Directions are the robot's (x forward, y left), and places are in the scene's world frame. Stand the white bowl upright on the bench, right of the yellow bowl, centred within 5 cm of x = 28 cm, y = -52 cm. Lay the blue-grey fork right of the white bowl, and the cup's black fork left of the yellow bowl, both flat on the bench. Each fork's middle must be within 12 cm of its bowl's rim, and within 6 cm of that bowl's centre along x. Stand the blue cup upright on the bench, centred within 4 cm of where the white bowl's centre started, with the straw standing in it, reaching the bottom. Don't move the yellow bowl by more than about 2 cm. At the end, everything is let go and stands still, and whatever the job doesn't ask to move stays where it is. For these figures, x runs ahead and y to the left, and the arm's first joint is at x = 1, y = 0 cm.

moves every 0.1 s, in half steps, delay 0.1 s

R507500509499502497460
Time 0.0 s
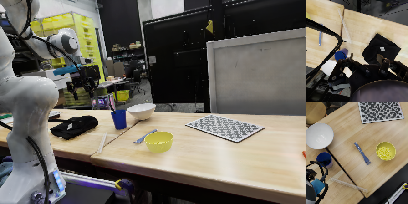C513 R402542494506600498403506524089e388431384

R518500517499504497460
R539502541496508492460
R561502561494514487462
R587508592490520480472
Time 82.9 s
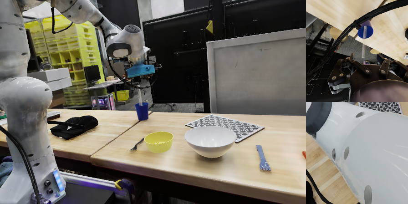C513 R474532528495577563401502489089e407434408

R491502484494502506500
R492500487494502504500
R492498487494502504500
R493496489494500504500
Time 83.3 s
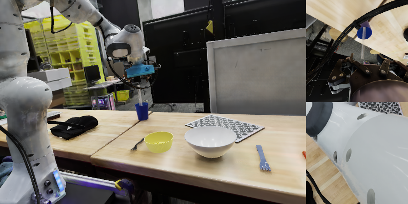C513 R473533527494578562401501489089e407434408

R494496492
R498496495
hold
hold
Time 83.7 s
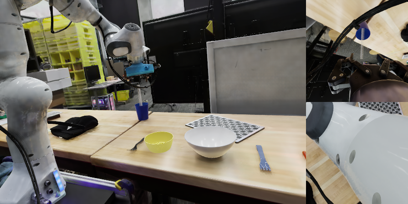C513 R473532526493579561401499489089e406434407

hold
hold
hold
hold
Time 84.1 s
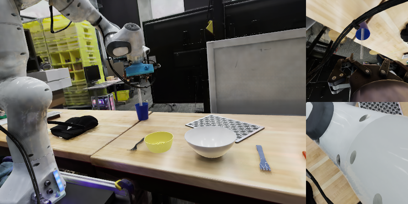C513 R473532526493579560401499489089e406434407

hold
hold
hold
hold
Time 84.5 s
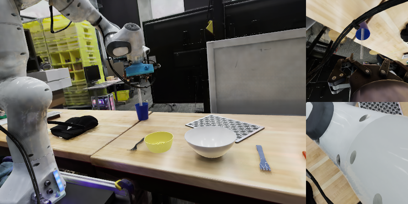C513 R473532526493579560401499489089e406434407

hold
hold
hold
hold
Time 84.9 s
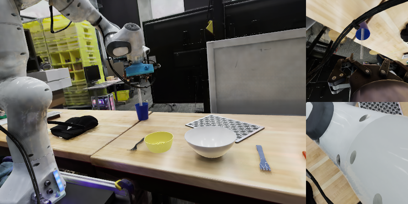C513 R473532526493579560401499489089e406434407

done
